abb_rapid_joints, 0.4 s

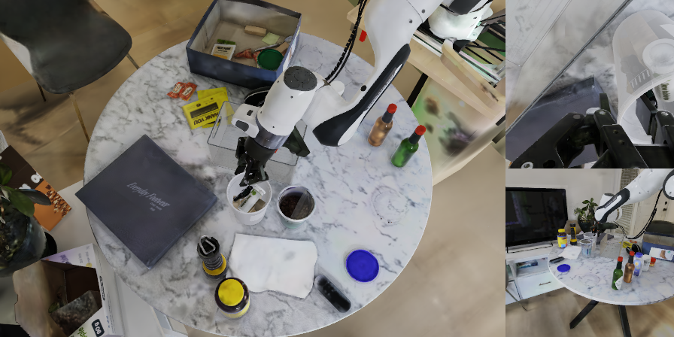R joints 8 64 -15 -62 13 152 14, 866 -38 126, 41 -9 -91, 34 94 6, 33. Camera 1135 309 1049, -30 -34 -89, -74 67 0
MoveAbsJ [8.0,64.5,-15.3,-62.1,13.5,151.8,14.5], vmax, fine, tool0;
g_MoveTo 32.8;

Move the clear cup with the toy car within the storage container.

MoveAbsJ [7.3,64.7,-14.5,-61.6,13.3,151.7,14.5], vmax, fine, tool0;
g_MoveTo 0.1;
